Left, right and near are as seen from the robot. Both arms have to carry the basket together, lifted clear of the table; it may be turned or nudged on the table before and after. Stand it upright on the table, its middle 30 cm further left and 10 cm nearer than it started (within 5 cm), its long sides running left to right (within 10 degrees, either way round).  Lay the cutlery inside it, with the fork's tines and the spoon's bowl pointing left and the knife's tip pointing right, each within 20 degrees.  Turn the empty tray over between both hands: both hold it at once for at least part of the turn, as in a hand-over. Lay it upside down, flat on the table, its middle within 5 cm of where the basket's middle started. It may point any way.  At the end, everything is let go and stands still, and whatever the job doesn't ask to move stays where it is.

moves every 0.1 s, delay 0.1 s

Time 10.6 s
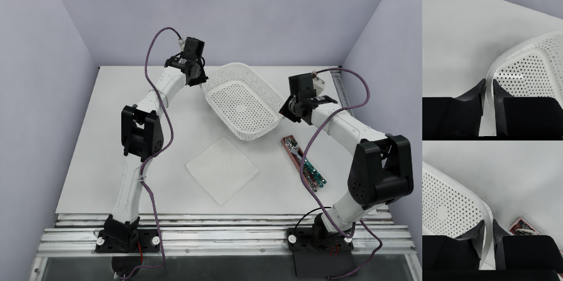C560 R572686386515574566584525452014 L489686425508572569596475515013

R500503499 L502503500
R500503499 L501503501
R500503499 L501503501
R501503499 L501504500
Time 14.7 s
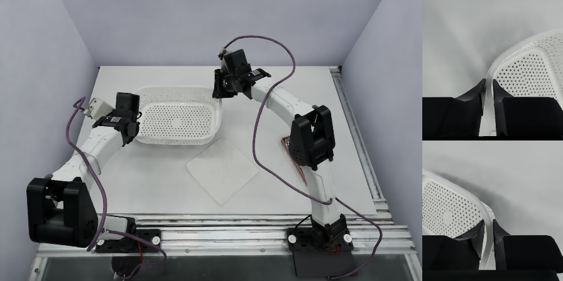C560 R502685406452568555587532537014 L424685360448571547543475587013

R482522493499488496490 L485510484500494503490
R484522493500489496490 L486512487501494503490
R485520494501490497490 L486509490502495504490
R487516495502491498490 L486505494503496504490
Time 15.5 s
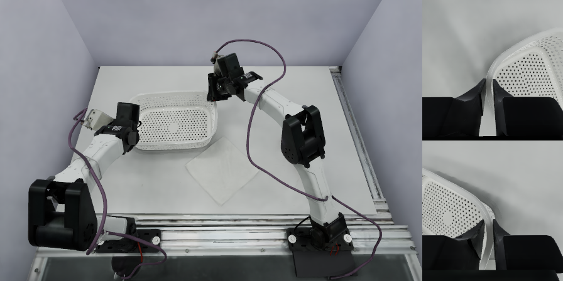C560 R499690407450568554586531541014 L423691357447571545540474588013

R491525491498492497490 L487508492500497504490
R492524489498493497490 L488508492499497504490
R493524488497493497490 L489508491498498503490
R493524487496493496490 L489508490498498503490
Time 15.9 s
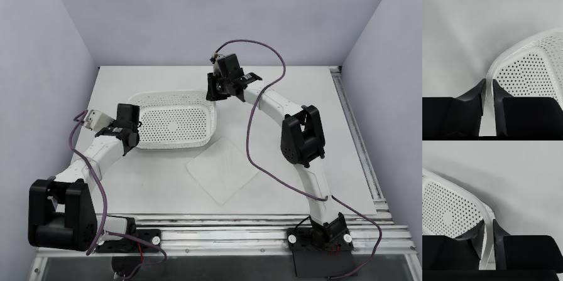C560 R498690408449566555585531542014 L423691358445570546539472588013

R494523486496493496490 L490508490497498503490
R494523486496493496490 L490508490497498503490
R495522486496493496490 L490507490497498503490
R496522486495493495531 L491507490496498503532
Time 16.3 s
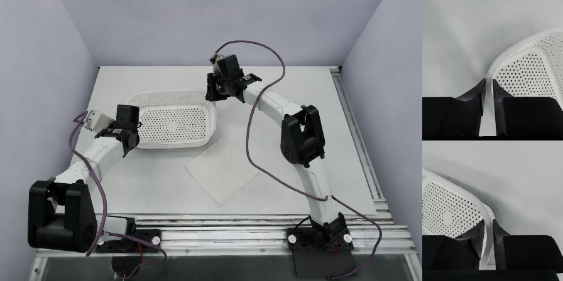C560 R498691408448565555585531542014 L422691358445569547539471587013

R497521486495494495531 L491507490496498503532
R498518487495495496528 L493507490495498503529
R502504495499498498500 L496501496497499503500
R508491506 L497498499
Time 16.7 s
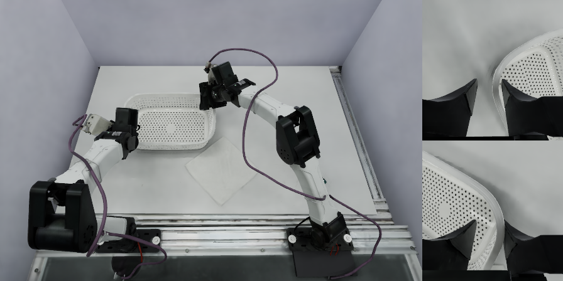C560 R494699402447571546583531547044 L421694355444570544538474589044

R509486511504503500500 L497496500
R508486511504503501500 L497494501
R506486510504503501500 L498495501
R506486509503503501500 L499495502
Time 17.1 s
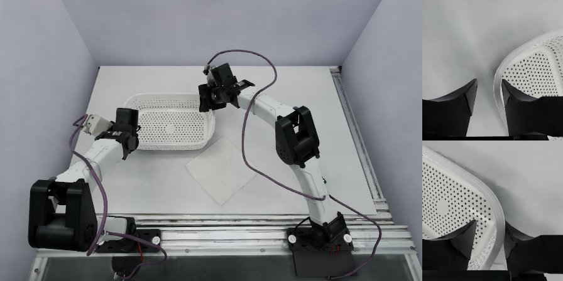C560 R494700401447572546582531548044 L420694355443570543538475589044

R505486508503503501500 L499495502
R502486506503502501500 L500495503
R500487504503501501500 L501496503
R498487503503500501500 L501497503
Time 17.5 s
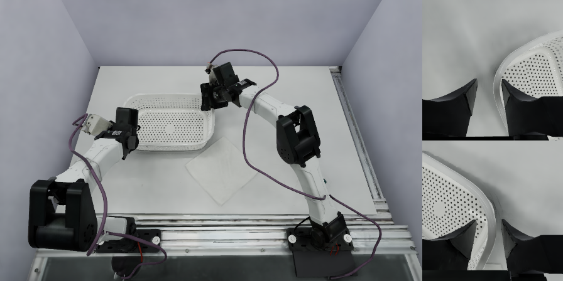C560 R496700403448572547583530546044 L420693355442569543537476590044

R497488502 L502499502
R497491502 L501500502
R497495501 L502500502
R498498501 L501499502
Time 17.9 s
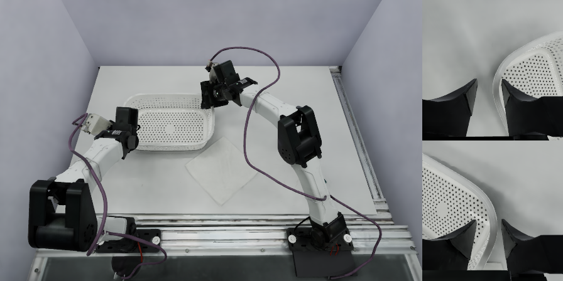C560 R496697404448570548583530547044 L419693355442569543537476590044

L502499502
L501500502
L502500502
L501500502
L501500502
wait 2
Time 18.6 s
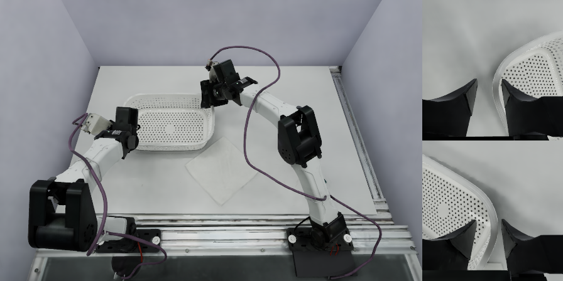C560 R496696404448570549583530547044 L419693355442569543537476589044

hold
hold
hold
hold
R504485500 L500492497
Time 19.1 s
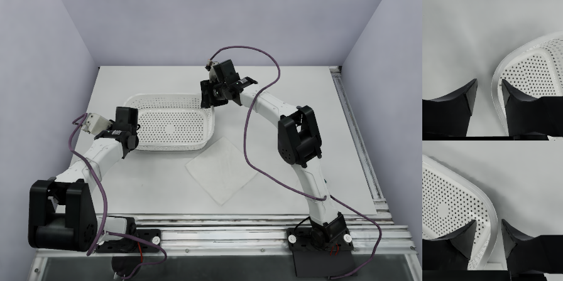C560 R496696404448570549583530547044 L420693355442569544538475589044

R510469500 L499484495
R517450499 L497470491
R525439496 L496460487
R534448488 L497456483499501500500
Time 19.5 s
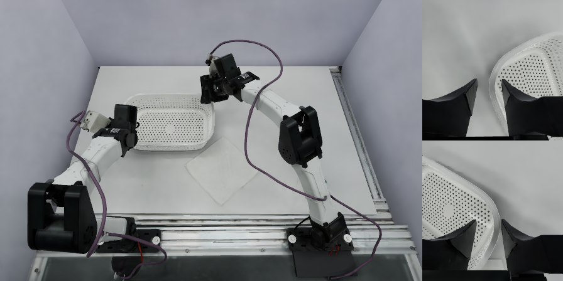C560 R497688405447568550583529548044 L420689356443569545538474589044

R539463479497500497500 L498459479497502500500
R541490469495500496500 L505473476494505501500
R540511464494499494500 L511484475492507502500
R538525464494499494500 L519494476492510502500
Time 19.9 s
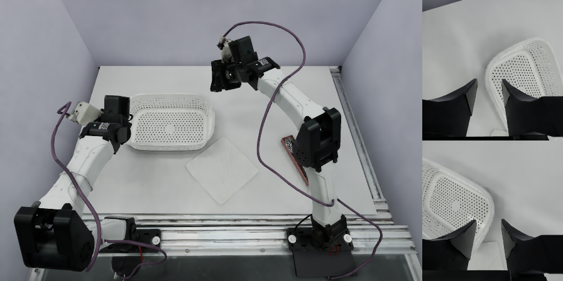C560 R507671402448567553584527547044 L420675354444567548540471587044

R536524470496498495500 L524499479492512503500
R535518474499499497500 L526500481493513503500
R534512476501499498500 L525500483494512503500
R534509475502499498500 L524501483495512503500
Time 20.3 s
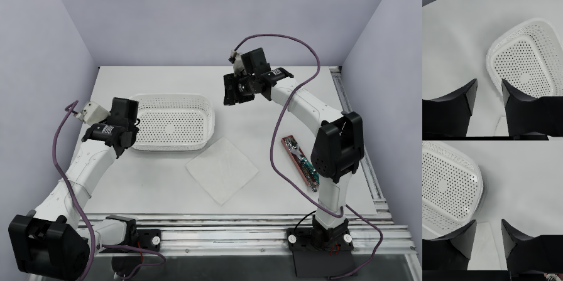C560 R519677391453573550586524546044 L428674350449569551552477582044

R533509475502498498500 L523502483495512504500
R533512475501498498500 L522502483495511504500
R534515474500498497500 L521503483495511504500
R535518473500499497500 L520504483494511505495
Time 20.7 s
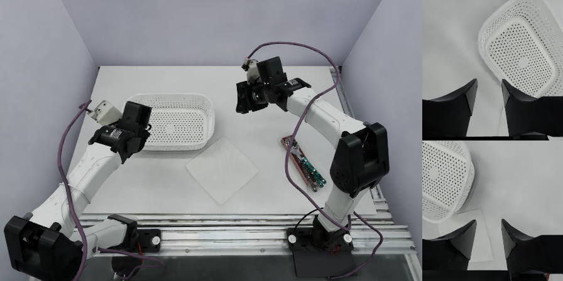C560 R530676383455572552586520546044 L438674348456570557563479575044

R534518472500498497500 L519504483495511505495
R534518471499498497495 L519503483495511506495
R534517472499498497495 L519502484496510506500
R534518471499498497500 L518502484496510506500
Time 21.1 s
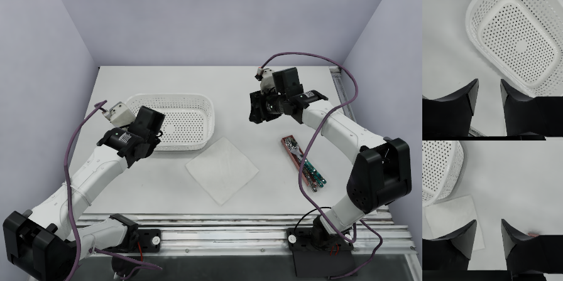C560 R541678375458573554587516547041 L447675345463572559573483566039

R534520470498498497500 L517501486497510506500
R534520469498498497500 L517500487497509506500
R534520469498498497500 L517500489497509506500
R534522468497498497500 L518500489497510506500
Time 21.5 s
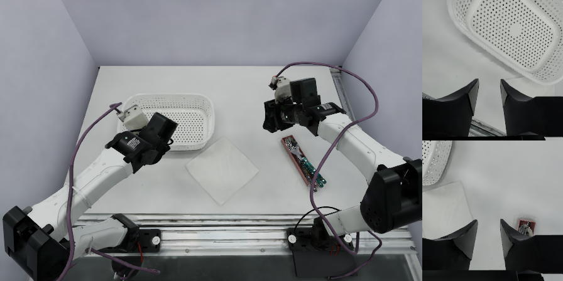C560 R554679366461573556588512546039 L456675341472573562583486554039

R533522467497497497500 L517501490497509506500
R533523466496497497500 L518501489497510507500
R533525464494497496500 L518501490497510507500
R532527461493497496500 L519501490497511507500
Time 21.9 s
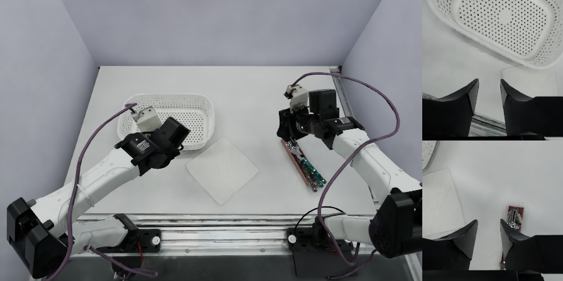C560 R564679361463571560588507546039 L464675339477574564589489545039

R532528460492497496500 L518501490497511507500
R532529458491496497500 L518501490497511507495
R531529458491496498500 L519501490497511506495
R530530457491496498500 L519502490497511506500
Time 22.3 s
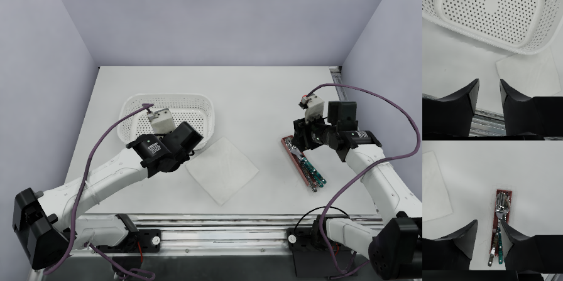C560 R576680353468572562589501545039 L472675336483574565594492533036

R527532456491495498500 L520502489497511506500
R515530465490495500500 L512502491497508505500
R511532469490494501495 L511502492497508505500
R507534472490494502495 L509502492497507504500
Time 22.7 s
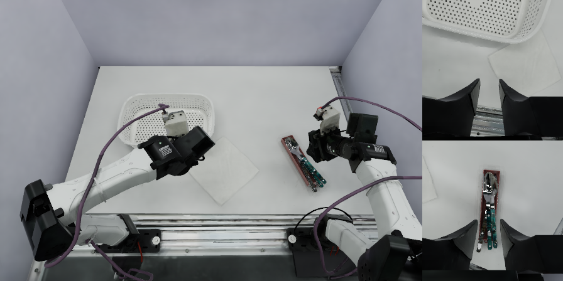C560 R587683345472573563589496545038 L479676334488575565597495522034

R509536471491496503500 L511502492497507504500
R505531474491497503500 L508503493497506504500
R500528478492496504500 L505503494497504504500
R496527481492496504500 L502503495497503503500
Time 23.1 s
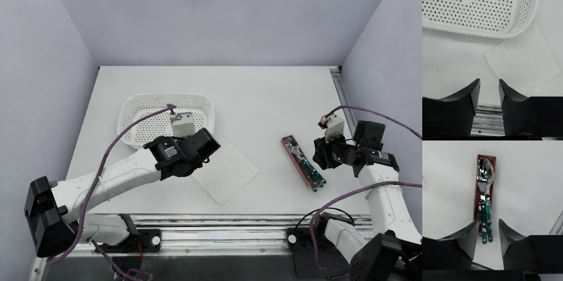C560 R592687341473574562589494546035 L482676333491576565599497517034

R497530481492497505500 L502502495498503503500
R497529482492498505500 L502502495498503503500
R497526484493498505500 L502502495498503503500
R497524486494498505500 L502502495498503503500
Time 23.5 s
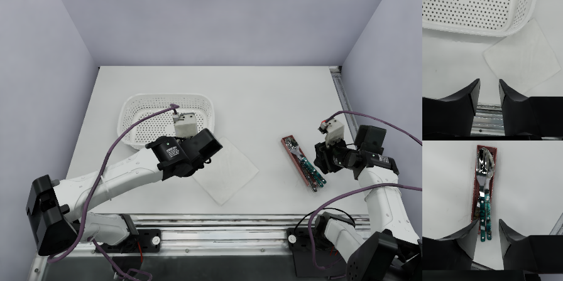C560 R593690339473575560588494547035 L484676333492576565599498515034

R496524486494498505500 L501502495498502503500
R496523487494498505500 L501501495498502502500
R494520490495498505500 L500501496498502502500
R493518491495498506500 L498502496498501502500
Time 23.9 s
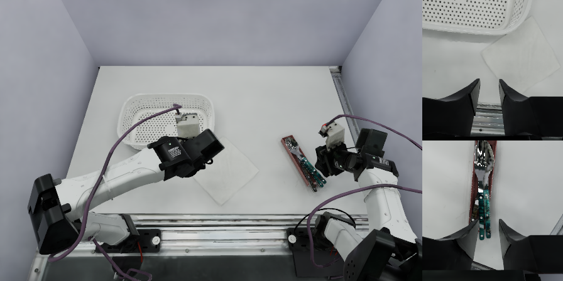C560 R595692337474576559588494547035 L485676332493576564599498513034

R492517492495498506500 L498502497
R492516491495499506500 L497502497
R492517491495499506500 L497502497
R492517491494499506500 L497502497
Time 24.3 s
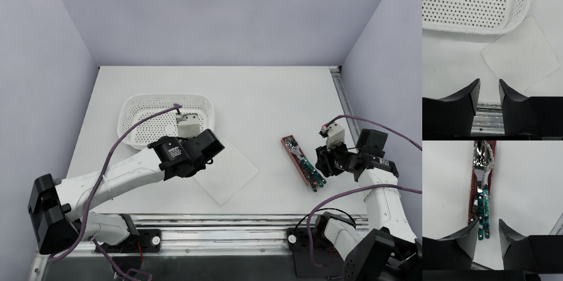C560 R595693337474576559588493548035 L485676332494577564599498512034

R493515492495499506500 L498501497
R495509495496499504500 L499501498
R497505497498500502500
R498502499
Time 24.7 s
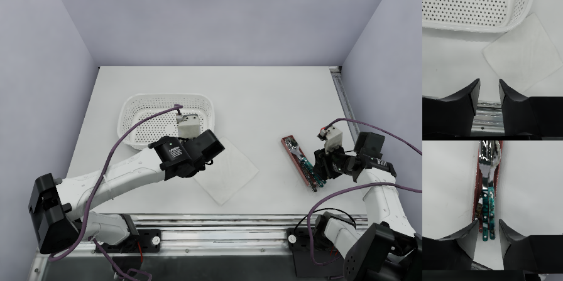C560 R593696335470577556588499548035 L485676332492577563599500512034

hold
hold
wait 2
R501504500
R501509500
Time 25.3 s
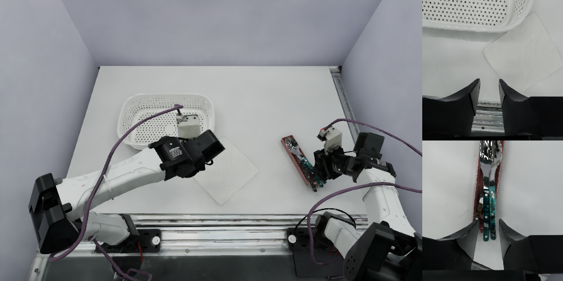C560 R593697335469577556587500548035 L485676331492577563599501512034

R502514500
R502516501
R502511503
R502505504
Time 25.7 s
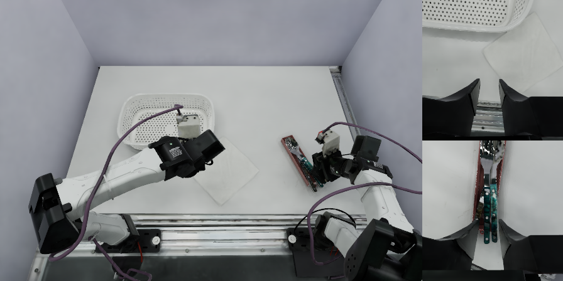C560 R593701334469578555588501548035 L485676331492577563599501512034

R502500504
R502499503
R502500501
hold
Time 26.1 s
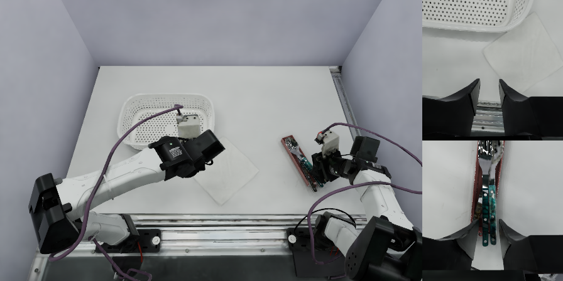C560 R593702335470577556587499548035 L485676331492577563599501512034

R501505500
R500510500
R500515500
R501516500
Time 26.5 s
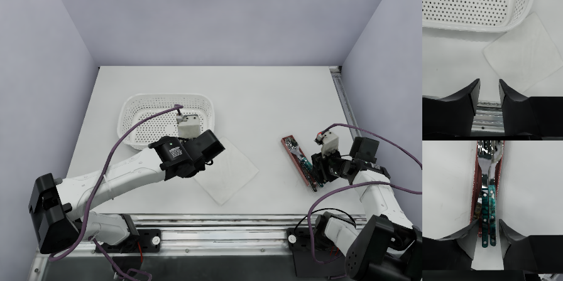C560 R593703335469577556587500548035 L485676331492577563599501512034

R502510502
R502507501
R501504499499501500465
R501501500500500500465
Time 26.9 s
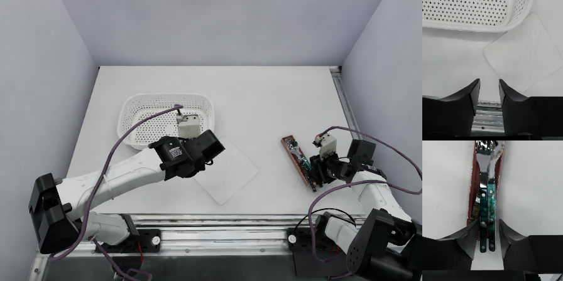C560 R593706335469577556587500548029 L485676331492577563599501512034

R501501500499500500477
R501501500499500500476
R500501500499500500476
R500482500501500501490
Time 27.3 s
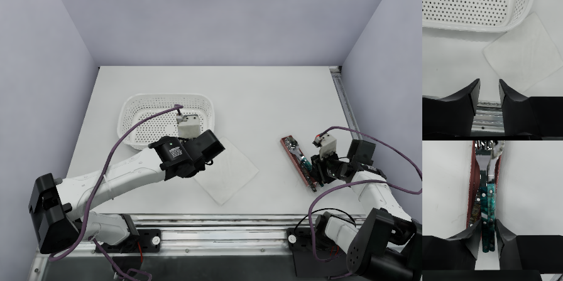C560 R593707335469577556587500548024 L485676331492577563599501512034

R499464500503500502490
R492447500505500503490
R485434504508500503490
R484450502506499503490
R485472497501499504490
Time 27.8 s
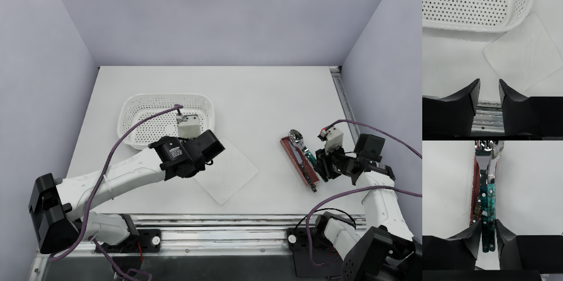C560 R593694337470574561588496548025 L485676331492577563599501512034

R490491494498500505490
R493495495498500504490
R495493499
R496492500
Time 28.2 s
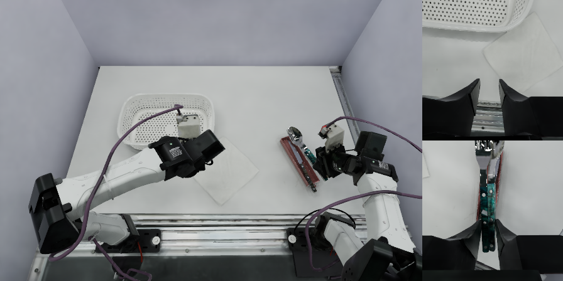C560 R591691335469574560588499548025 L485676331492577563599500512034

R496492501
R497491503
R499492503
R499494503
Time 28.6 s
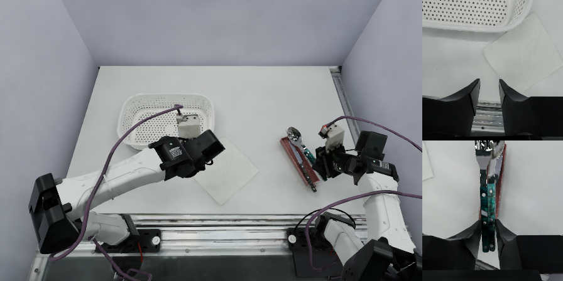C560 R590690335467573560588500548025 L485676332492577563599500512034

R500498501
hold
hold
hold
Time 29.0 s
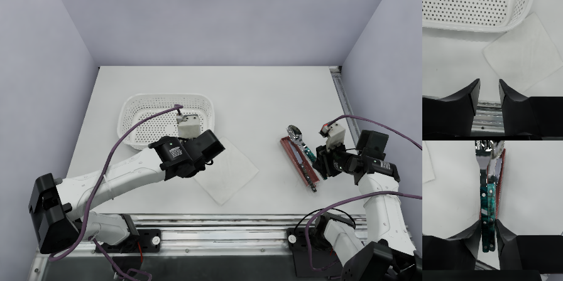C560 R590689336467572561588500548025 L485676332492577563599500512034

R488498505500497500490
R476494509500493500490
R465491514501491500490
R466488519502492499490
R469489522502494498490
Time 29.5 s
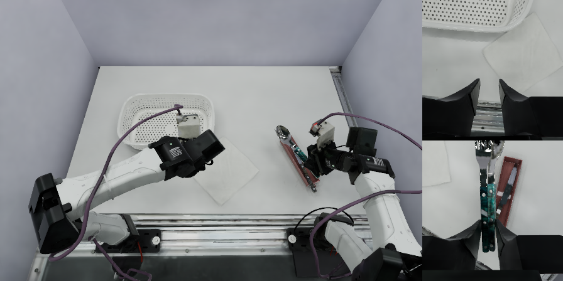C560 R578687337457572555580502560025 L485676332492577563599500512034

R470489524502495498490
R470488526503495498490
R469488527504495498490
R468488528505495498490
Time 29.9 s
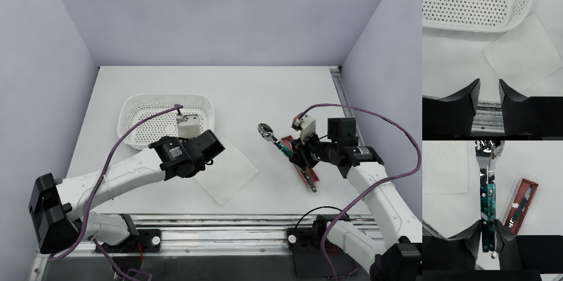C560 R567684340451572549573503568025 L485676332492577563599500512034

R467489528505494499490
R467489529506494499490
R466490529506494499490
R465490530506494499490
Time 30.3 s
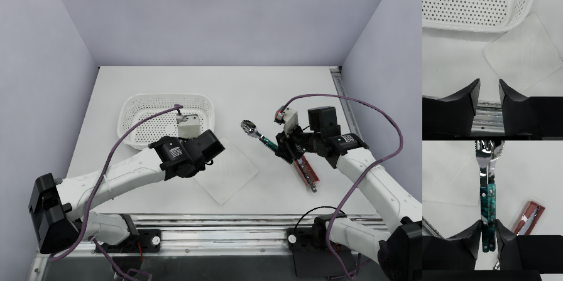C560 R555682344445572543565504576025 L485676332492577563599500512034

R463491530506493499490
R463492530507493499490
R462493530507493500490
R462495529507493500490
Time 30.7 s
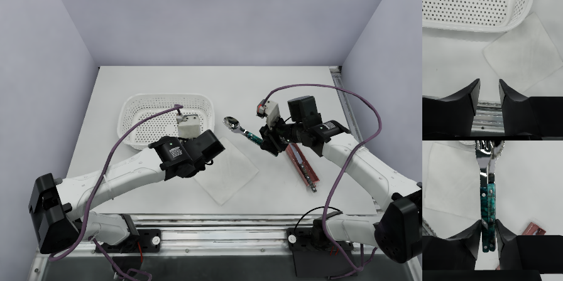C560 R543680349440571537555503583025 L485676332492577563599500512034

R461495529507492500490
R460496529507492500490
R459496529507491500490
R459497528507490501490
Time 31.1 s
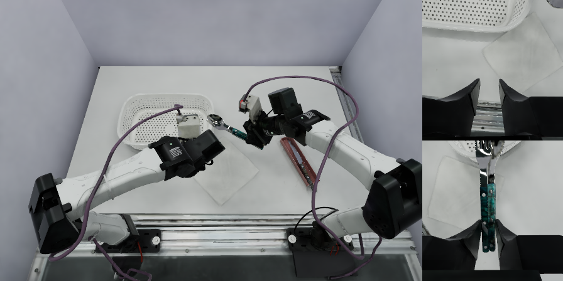C560 R530680354436570531546503589025 L485676332492577563599500512034

R459497528507490501490
R458498526507489501490
R456498525507488501490
R456498523506487501490
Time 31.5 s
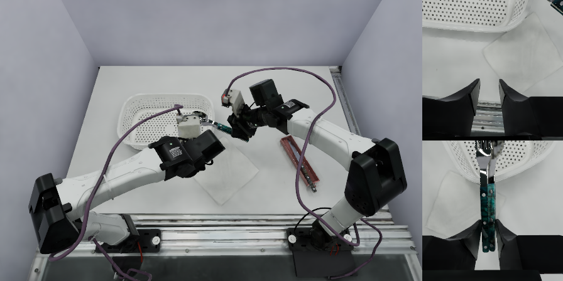C560 R518680361433570526537501593025 L485676332492577563599500512034

R456499522506487501490
R458500520505487501490
R460503517504487500490
R460504516503486499490
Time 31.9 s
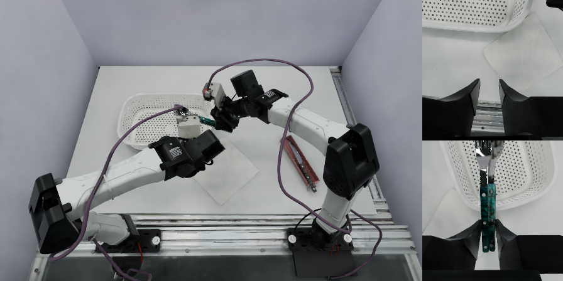C560 R504678367428567521526498597025 L485676332492577563599500512034

R460505515502486499490
R461506514502486499490
R462507512502486498490
R463511511501486498490
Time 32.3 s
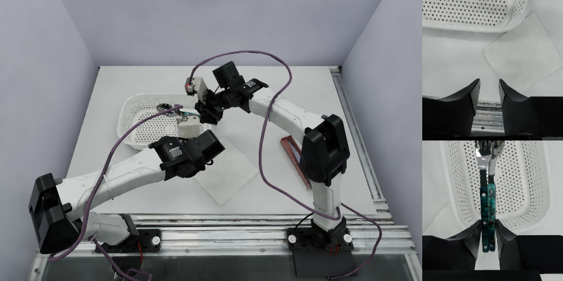C560 R488678374425565512512495599025 L485676332492577563599500512034

R463514510501487497490
R468526507500489496490
R474536504499490494490
R482547500499493493490
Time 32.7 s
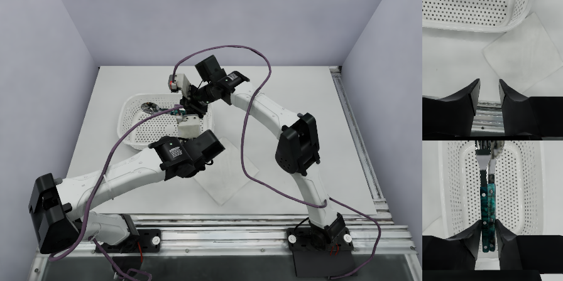C560 R477680378424564506503493600025 L485676332492577563599500512034

R488551499499496492490
R493552498499498492490
R494547501501499493490
R496540505503500494490
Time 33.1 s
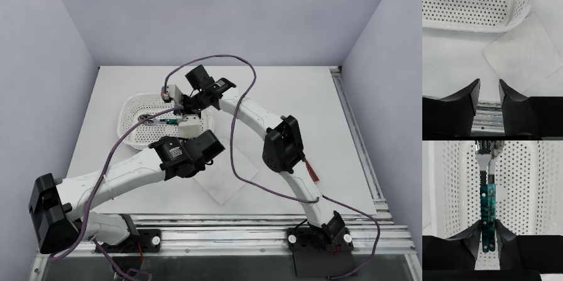C560 R472692376427569500497497600025 L485676332492577563599500512034

R497536508504500496490
R498531510505501497490
R498529509505501497490
R499530508504501497490
